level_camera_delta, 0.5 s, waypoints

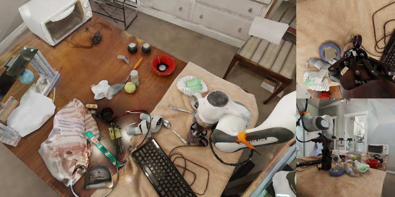R 249 966 320, 3 100 -2, -72 1 -70, 16. Camera 1046, 0 89 46, 100 0 0

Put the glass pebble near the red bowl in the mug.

R500502500501499503484
